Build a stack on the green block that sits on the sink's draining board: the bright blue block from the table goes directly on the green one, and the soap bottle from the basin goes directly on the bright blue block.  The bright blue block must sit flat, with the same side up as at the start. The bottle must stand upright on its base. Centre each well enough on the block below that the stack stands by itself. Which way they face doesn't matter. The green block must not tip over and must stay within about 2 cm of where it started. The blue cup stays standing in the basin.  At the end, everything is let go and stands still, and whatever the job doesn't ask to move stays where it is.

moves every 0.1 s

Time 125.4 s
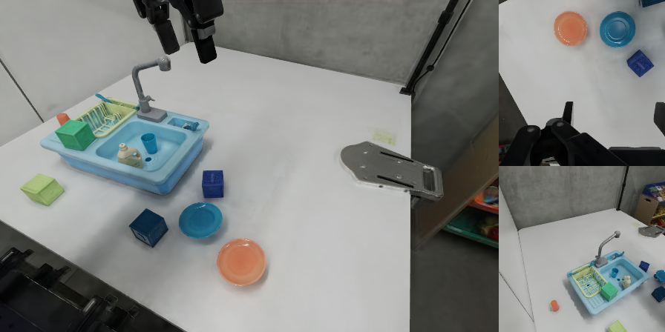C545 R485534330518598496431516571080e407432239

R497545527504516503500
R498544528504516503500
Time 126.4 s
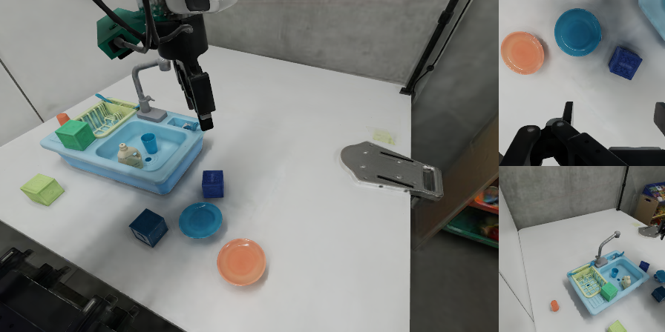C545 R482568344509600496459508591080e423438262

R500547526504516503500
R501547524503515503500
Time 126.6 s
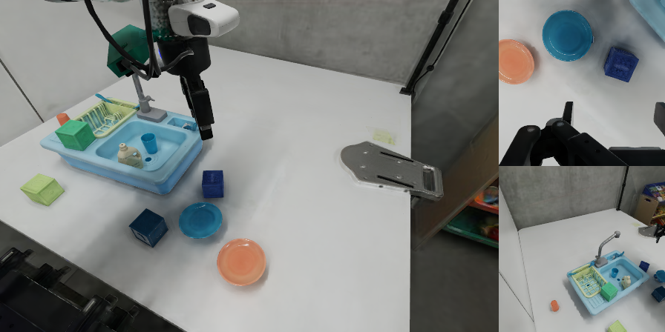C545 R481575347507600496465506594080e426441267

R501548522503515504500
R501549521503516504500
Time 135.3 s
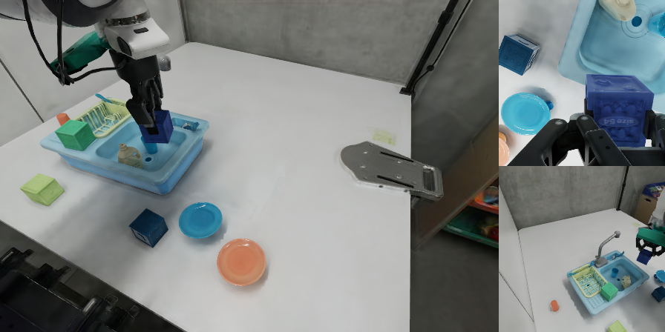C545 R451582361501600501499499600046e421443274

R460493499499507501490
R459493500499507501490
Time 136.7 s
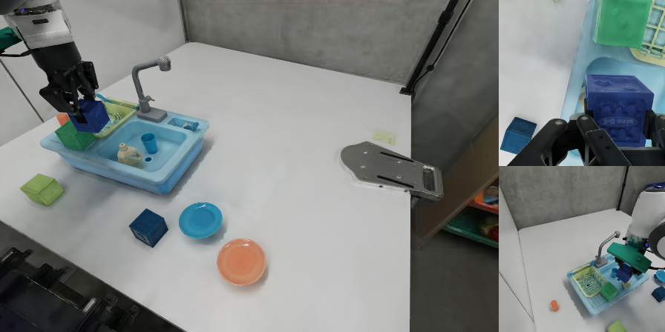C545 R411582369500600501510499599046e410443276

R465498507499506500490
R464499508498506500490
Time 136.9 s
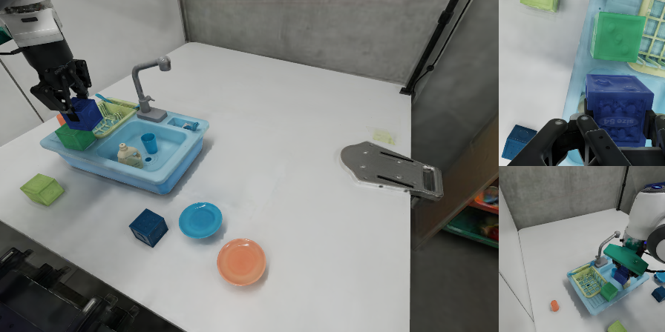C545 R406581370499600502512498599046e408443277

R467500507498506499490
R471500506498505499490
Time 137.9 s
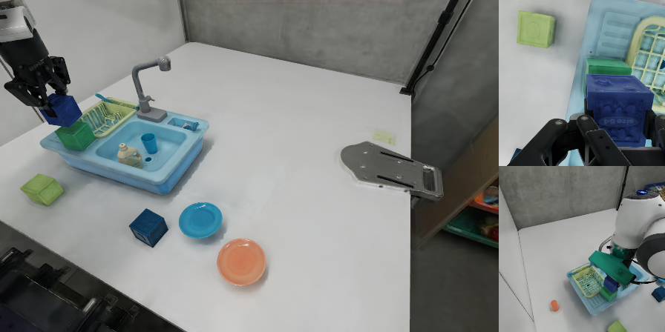C545 R392582374499600502514498599046e405445280

R490499499498503499490
R493499498498503499490
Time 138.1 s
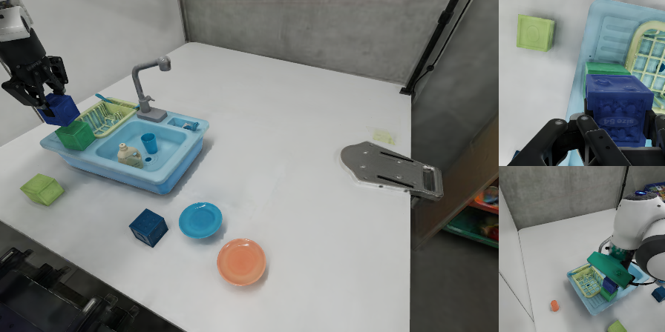C545 R391582374499600502514498599046e404445280

R496499497498503499490
R498499497498503499490
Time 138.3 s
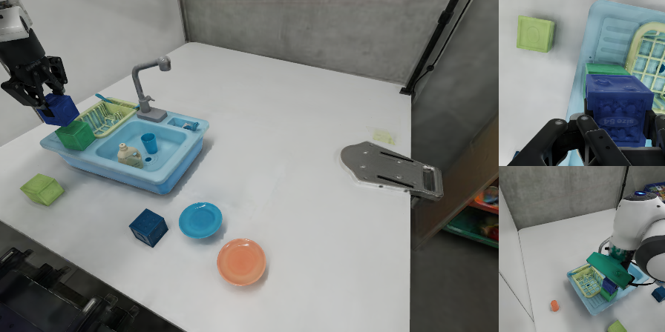C545 R391582374499600502514498599046e404445280

R498499497498503499490
R498498497498503499490
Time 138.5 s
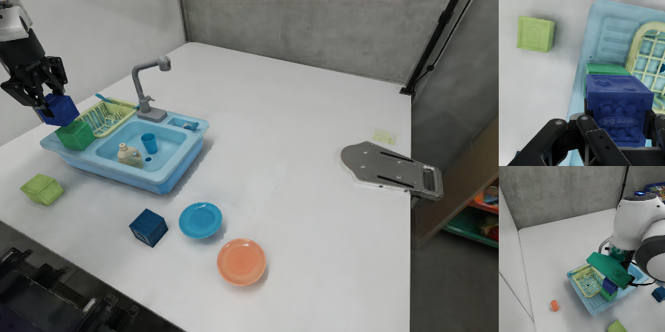C545 R391582374500600502515498599046e404445280

R498498498498503500490
R498499499
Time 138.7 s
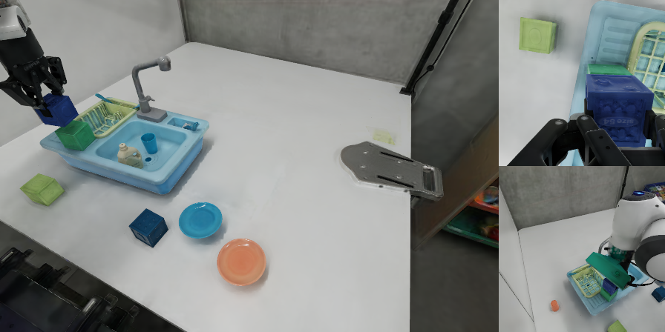C545 R390582374500600501516499599046e404445280

hold
hold
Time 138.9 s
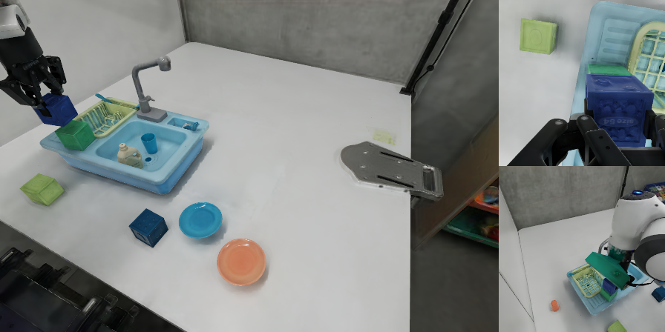C545 R390581374500600500517500599046e404445280

hold
hold
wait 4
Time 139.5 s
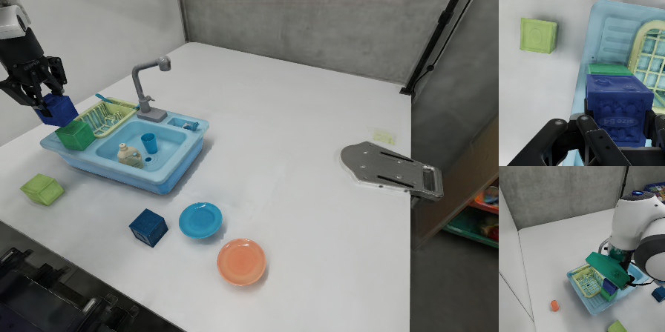C545 R390582374500600500517500598046e404445280

R502504502500501500490
R505508504500502500490
R506509505
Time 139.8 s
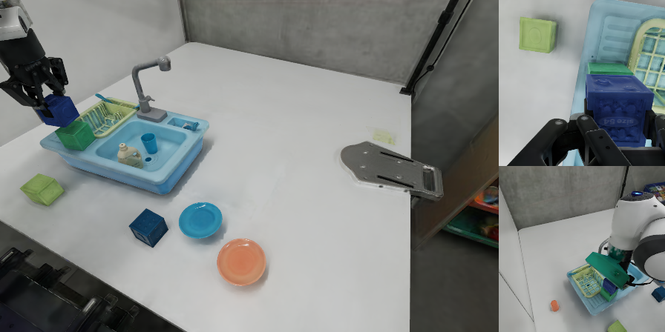C545 R391582374500600500518500598046e404446281

R504511504
R502511504
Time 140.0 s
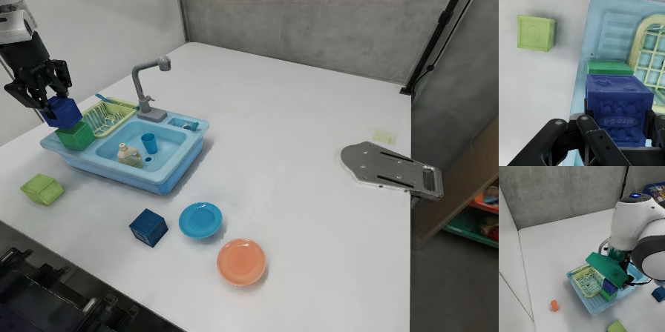C545 R392584374500600499519501598046e404446282

R500511503
R500511504
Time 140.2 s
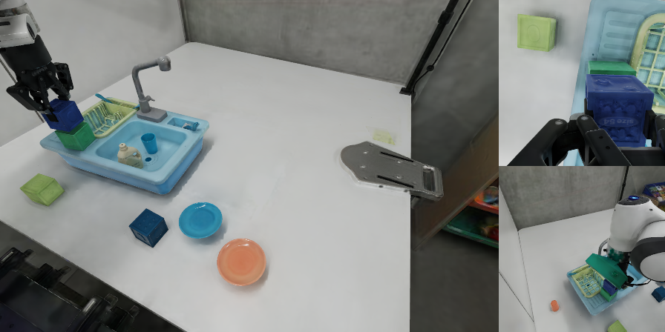C545 R392585374500600498519502598046e404447283

R500511505502501500490
R500509505
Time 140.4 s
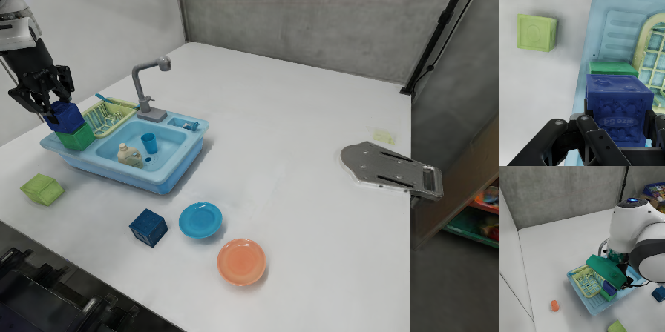C545 R392587374500600498519502598046e404448284

R500507505
R500504505
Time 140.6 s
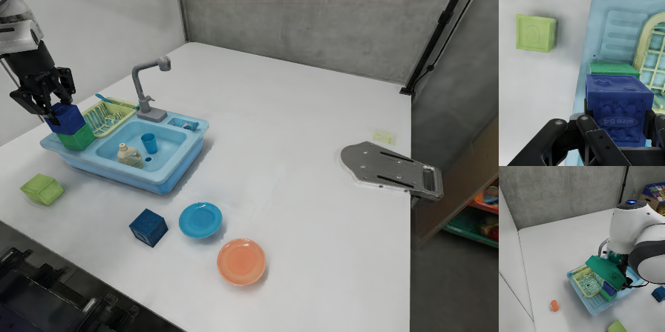C545 R392588374500600497520503598046e404448284

R500502505
R500501505
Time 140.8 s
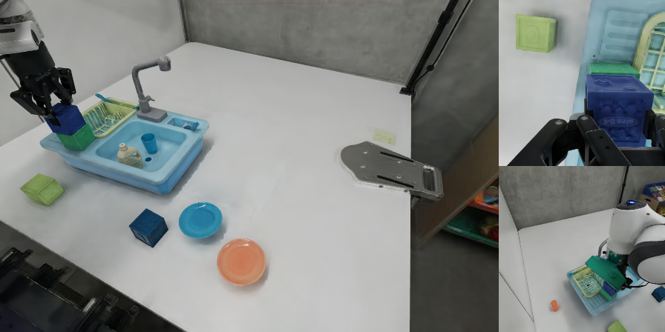C545 R392588374500600498520502598046e404448285

R500501505
R500501503
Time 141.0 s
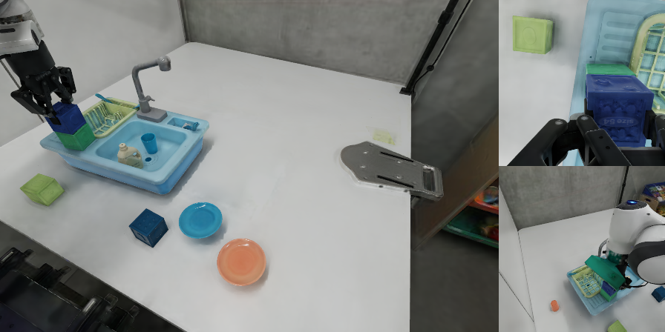C545 R392588375500600499520501598046e404448285

R500501501501500500532
R501501500501500500532
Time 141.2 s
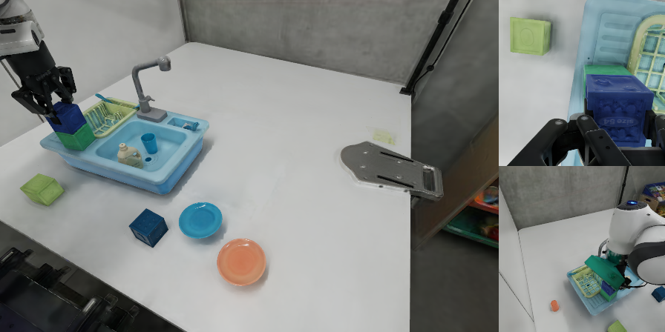C545 R392588375500600500520500598050e404448285

R501501499500500499532
R501500498500500499524
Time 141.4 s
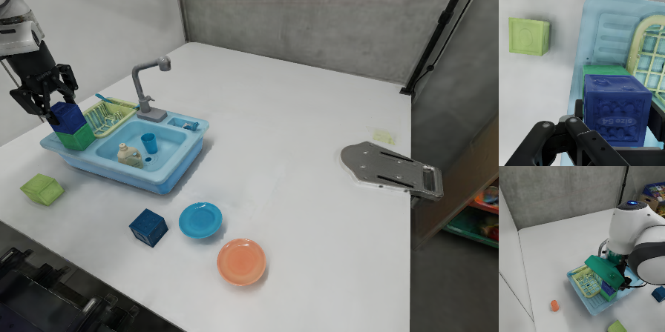C545 R392588376500600500520500598067e404448285

R501500498500500500516
R501500498500500500507
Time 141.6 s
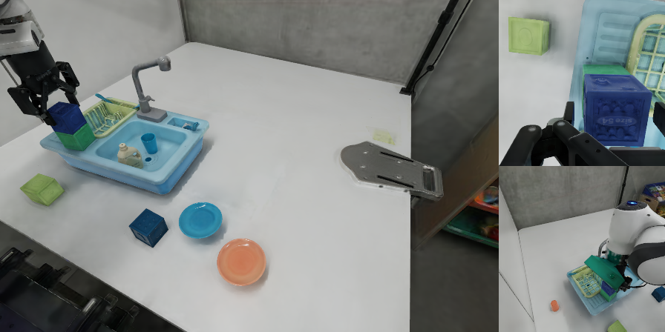C545 R392588376500600500520500598079e404448285

R501500498
R501500498
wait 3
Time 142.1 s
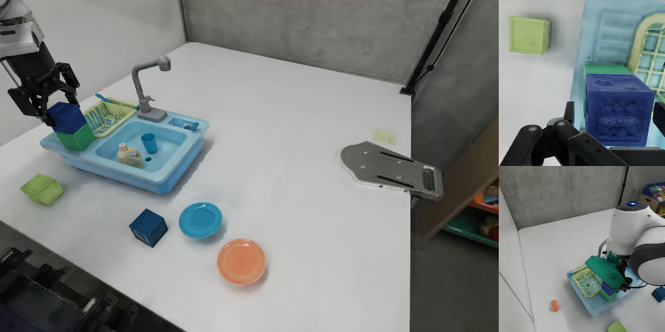C545 R392588375500600500520500598078e404448285

hold
R502481499
R503464498
R517460493500496500500
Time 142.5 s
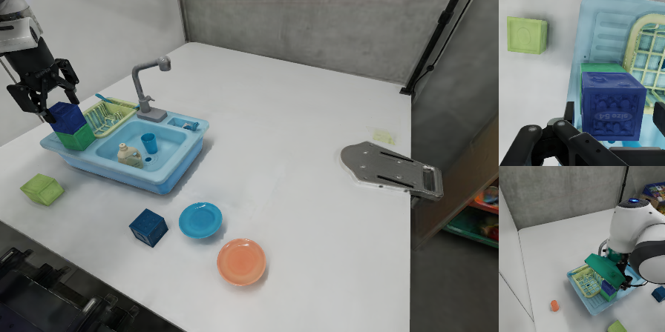C545 R393585376500600502520498598078e404447283

R529461486498493500500
R540468479497490501500
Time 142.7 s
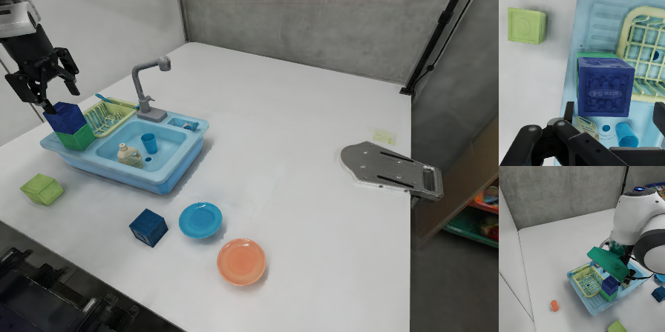C545 R397579376501600502518497598078e405445280

R531480480497492501500
R532489479497490502478
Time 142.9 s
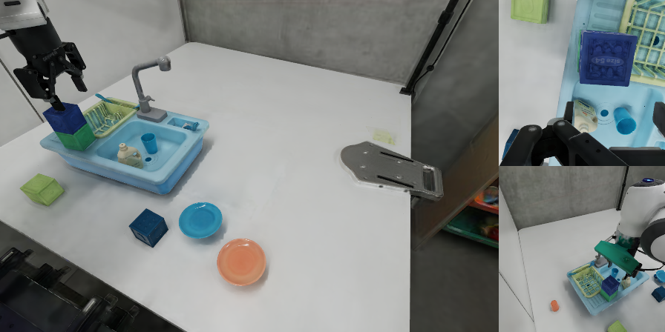C545 R402577375502600502515497599078e407443277

R531494479497489502478
R536497478497487502481
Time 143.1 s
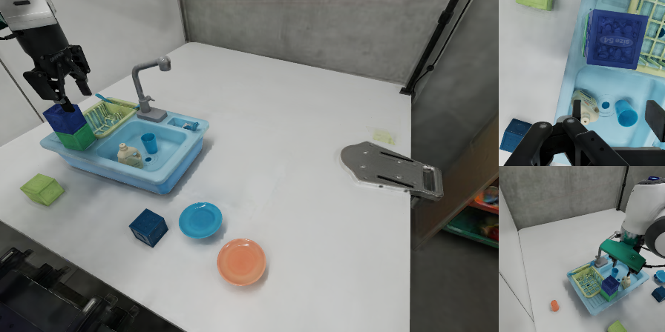C545 R407576373502600502511498599066e408442275

R530496482498489502491
R530503483498488502500
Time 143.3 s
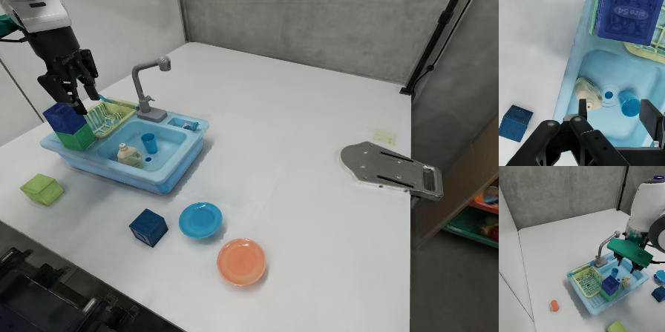C545 R413577370502600501506499600056e409442274

R529508484499488503500
R529513485499487503500
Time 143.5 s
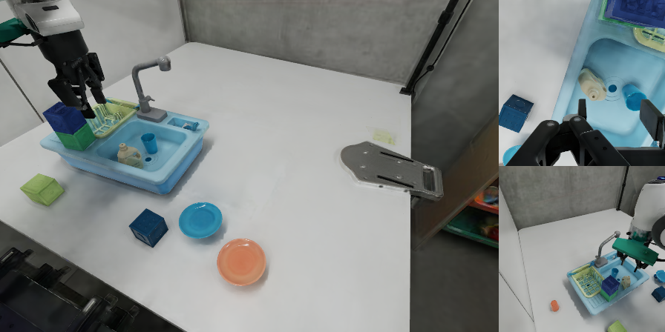C545 R419578368502600500499500600057e411442274

R525513488500489503500
R516517493500490502500
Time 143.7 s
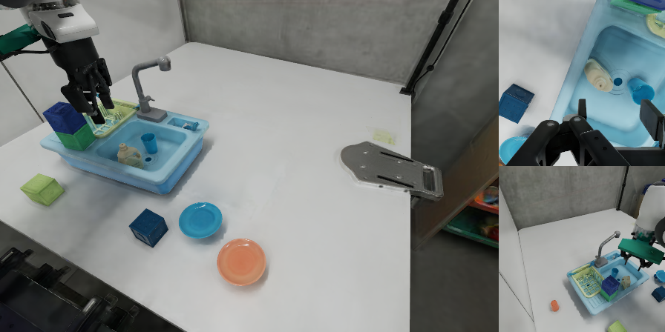C545 R424580366502600500495500600057e412442274

R507519497500492502500
R501521500500492502500
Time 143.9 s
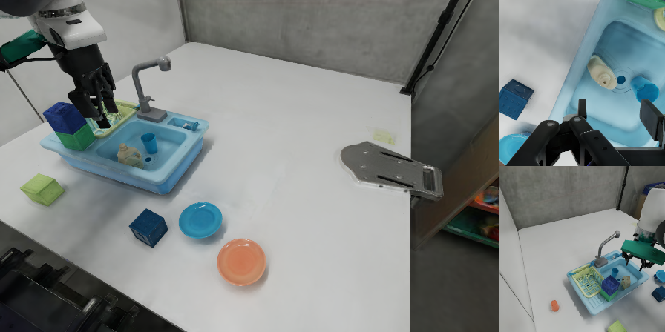C545 R425582365502600500492500600057e413442274

R500520502500493502500
R501517502500494502500
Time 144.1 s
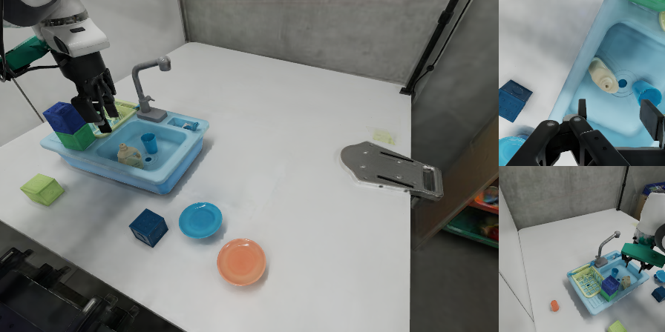C545 R425585364501600500489500599057e413443276

R502515502500494502500
R503513502500495501500
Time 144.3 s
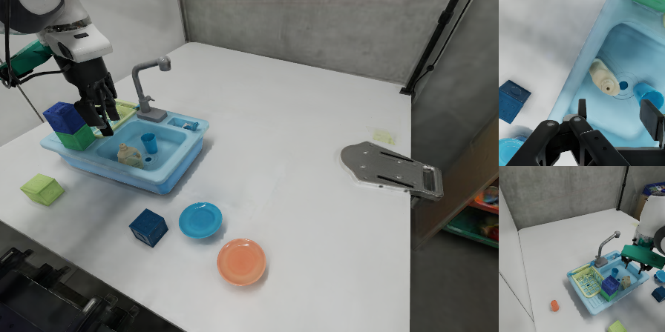C545 R425587364501600500488500599057e414444277

R503512503500495501500
R503512503500495501500
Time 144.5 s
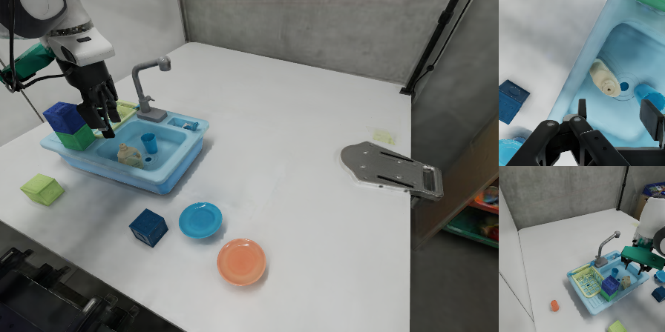C545 R425588364501600500487500599057e414444278

R503510503500495501500
R503507503500496501500
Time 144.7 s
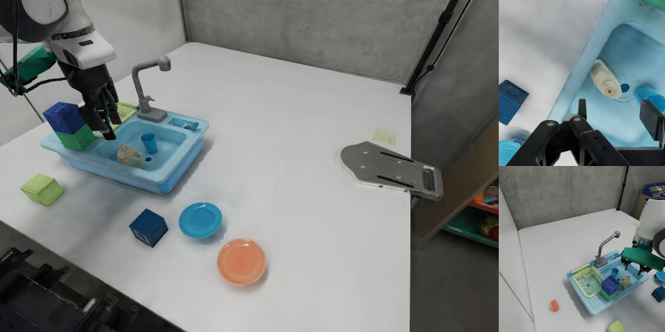C545 R425589364501600500486500599057e414445279

R503505503500496501500
R502503503500497501500
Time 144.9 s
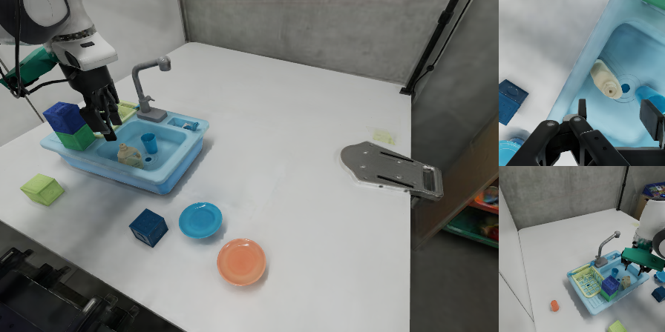C545 R425590364501600500485500599057e415445279

R502502503500497500500
R502502503
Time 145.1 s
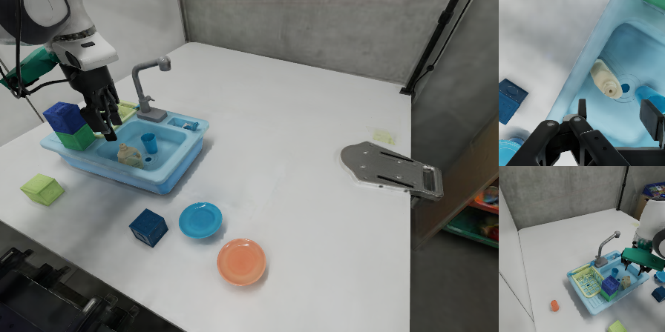C545 R426590364501600500485500599057e415445279

R502502503
R502502503
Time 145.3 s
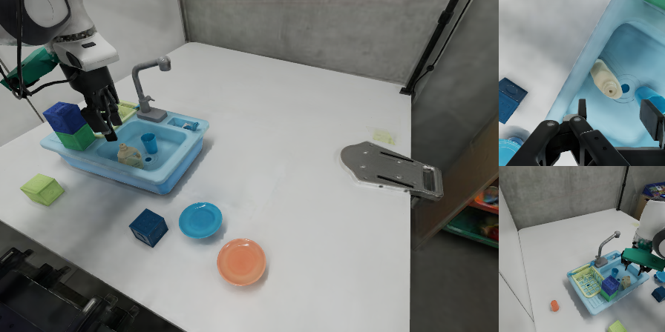C545 R426590364500600500484500599057e415445279

R501502503
R501501503
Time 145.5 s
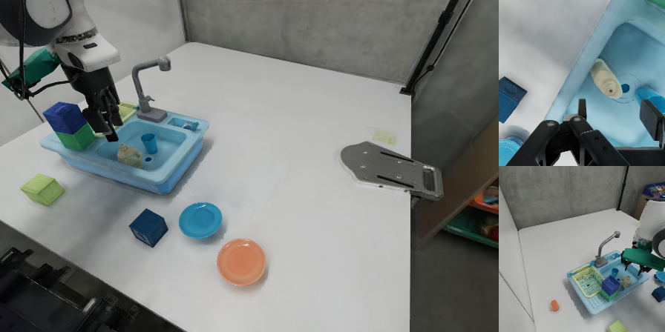C545 R426590364500600500483500599057e415445279

R500500503
hold
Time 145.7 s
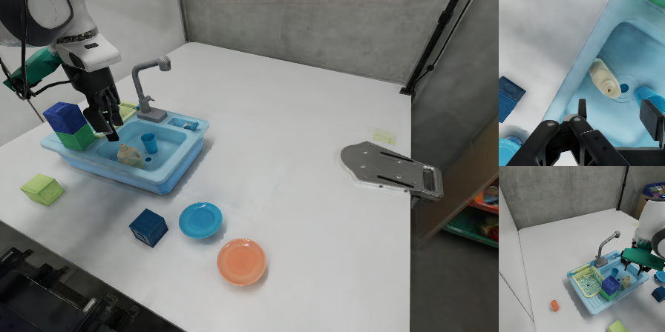C545 R426591365500600500483500599057e415446280

hold
hold
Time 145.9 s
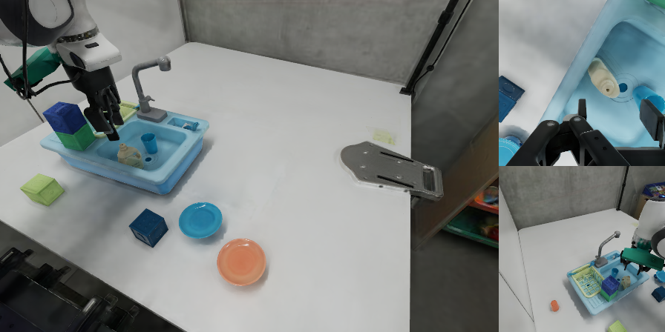C545 R426591365500600500483500598057e415446280

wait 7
R499501499499492500500
R499503500499485500500
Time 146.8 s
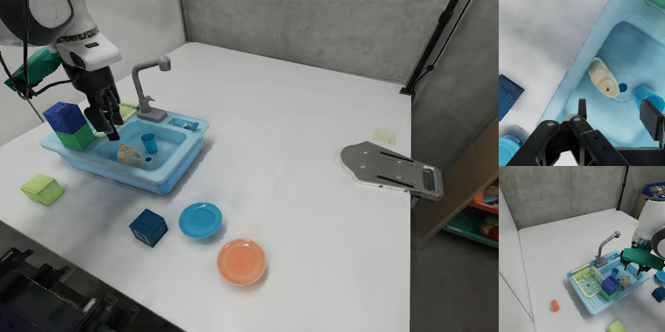C545 R426591365501600500480500598057e415446280

R498505500499478501500
R499506500499475501500
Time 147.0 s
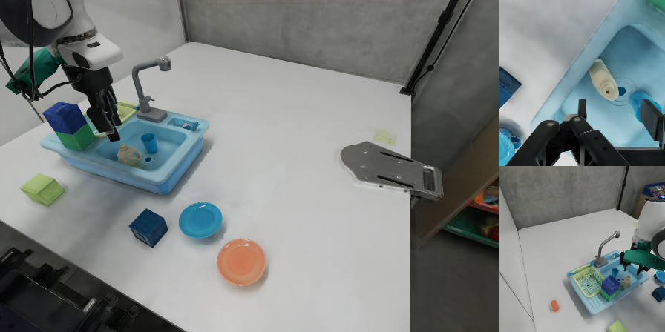C545 R425591365501600500469500595057e415446280

R500506500500473501500
R501506501500473501500
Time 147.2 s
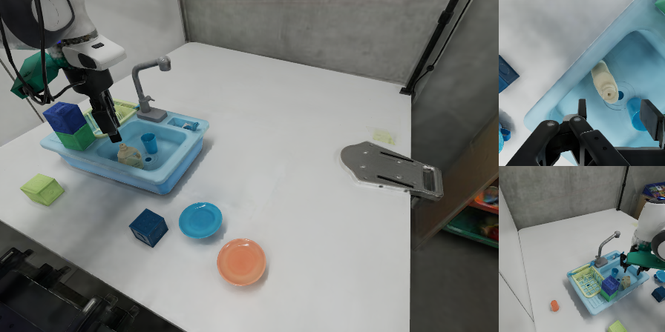C545 R425592365501600499457501590057e416446280

R501506502500473501500
R501506502500472501500
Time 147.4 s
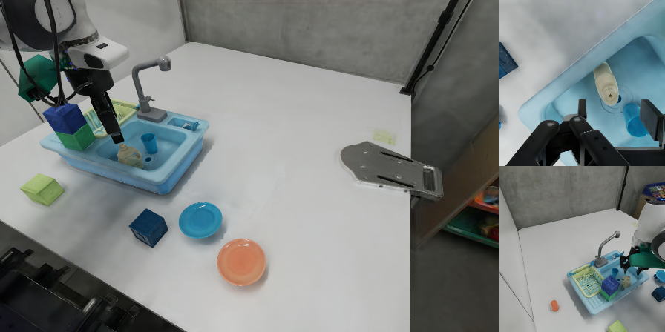C545 R425593365501600499445501584057e417447281

R501507503501472501500
R501507503501472501500
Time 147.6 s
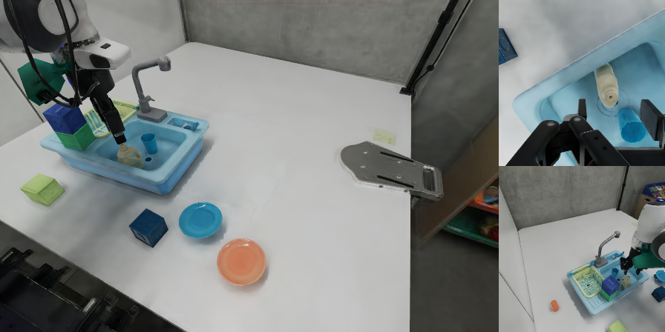C545 R425594364501600499434501575057e418447281

R500512503501479501500
R500518504501486501500
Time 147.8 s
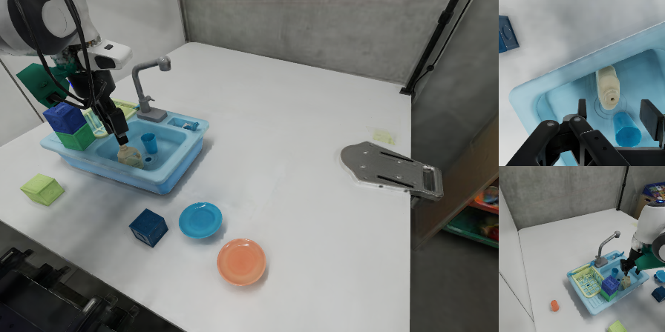C545 R426595364501600498427501568057e419448282

R500522504502492501500
R500523505502496501500
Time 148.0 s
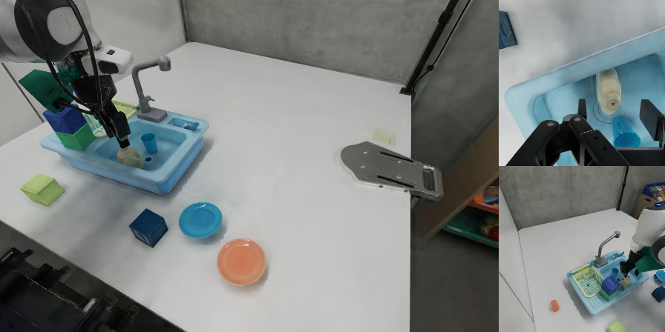C545 R425598364500600499424501565057e420449283

R501522505502498501500
R502518505
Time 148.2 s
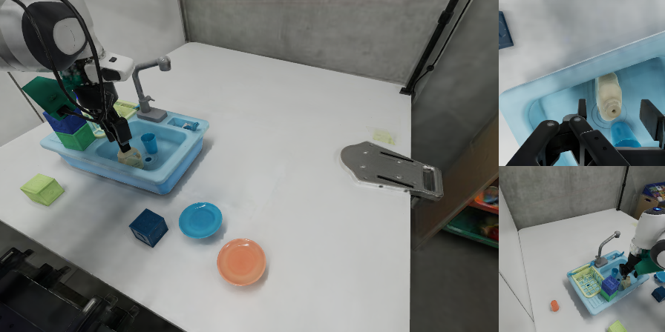C545 R425601364500600499424501565057e421451285

R503515505
R503512505
